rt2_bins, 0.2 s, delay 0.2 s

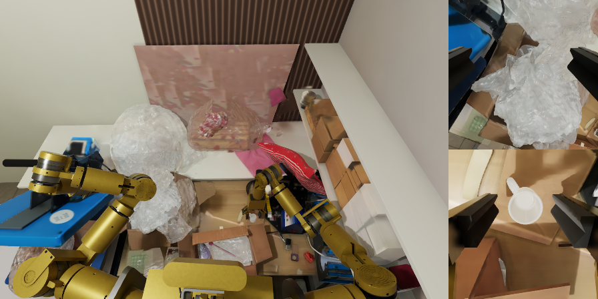R 453 -170 48, 0 -1 -100, 13 -99 1, 57. L 398 477 414, 54 3 -84, 53 -79 31, 91. Camera -102 -38 1292, 63 4 -77, 6 -100 1

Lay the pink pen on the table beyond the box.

0 118 133 158 128 126 140 94 128 128 128 128 128 128 0
